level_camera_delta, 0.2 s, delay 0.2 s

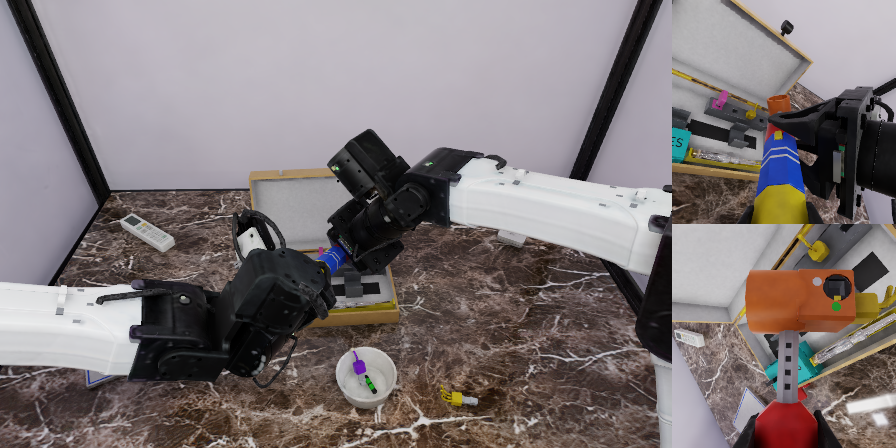R 7 488 512, -37 81 45, 63 57 -52, 30. L -32 442 417, 33 38 86, 74 -67 1, 30. Camera 663, -1 65 76, 100 1 0

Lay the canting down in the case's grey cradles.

R499502500500500500488 L499501500500500500491
